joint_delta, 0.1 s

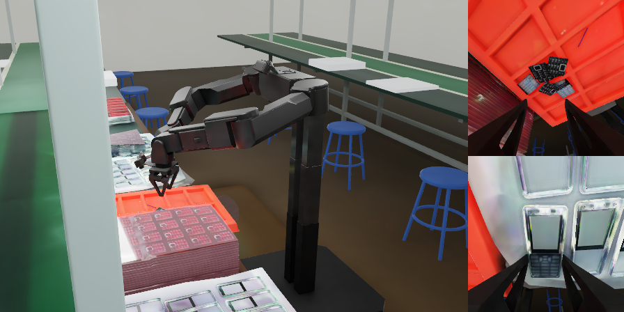R joints -65 35 89 -93 -89 -59 66, 565 -187 43, 2 0 -100, -1 -100 0, 56. L joints 84 -29 -101 73 91 6 -76, 650 161 134, 0 0 -100, -62 -78 0, 62. Torso joints 79. Base. Camera 1004 1657 812, -35 -87 -34, -93 38 0

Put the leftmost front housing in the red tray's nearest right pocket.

R497502500495500497504492 L500500500500500500500501 B500500500
